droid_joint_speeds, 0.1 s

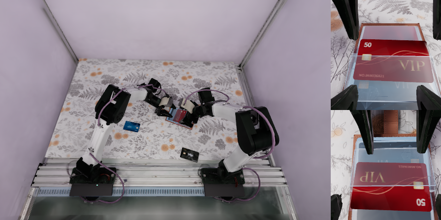R joints 16 97 48 -17 -29 -47, 314 -133 44, 21 56 -80, 93 -37 -1, 92. L joints -31 141 95 -25 62 68, 348 -71 22, -31 -85 -43, -94 34 0, 59. Camera -110 4 850, 49 -4 -87, 0 -100 4

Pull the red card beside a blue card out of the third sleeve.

[-0.01, 0.05, -0.05, 0.11, -0.04, 0.00, 0.00, 0.00, -0.04, -0.09, 0.14, -0.02, -0.10, 0.38]
